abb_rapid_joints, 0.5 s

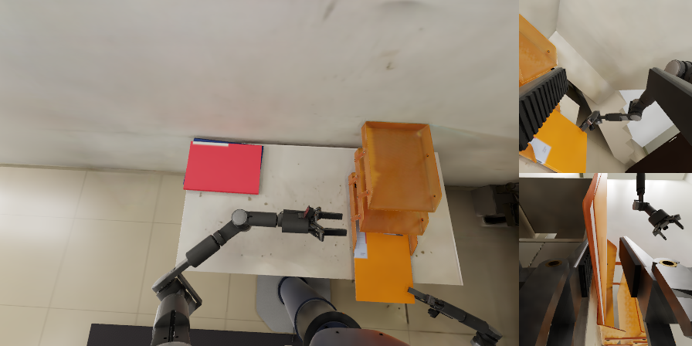R joints -125 62 108 -47 125 112 120, 124 -391 16, 41 91 1, -2 0 100, 24. L joints -97 -71 140 -99 61 -43 -129, 347 -32 339, -4 -99 13, -67 12 73, 73. Camera 265 226 1119, 29 2 -96, 4 -100 0
T_ROB_R: MoveAbsJ [-124.6,61.7,108.2,-47.1,125.1,111.6,120.2], vmax, fine, tool0;
T_ROB_R: g_MoveTo 24.1;
T_ROB_L: MoveAbsJ [-97.4,-71.3,139.8,-99.3,61.5,-42.5,-129.2], vmax, fine, tool0;
T_ROB_L: g_MoveTo 73.4;

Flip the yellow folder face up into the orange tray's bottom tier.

T_ROB_R: MoveAbsJ [-126.6,61.8,108.3,-46.7,125.3,112.5,118.1], vmax, fine, tool0;
T_ROB_R: g_MoveTo 26.2;
T_ROB_L: g_MoveTo 74.8;
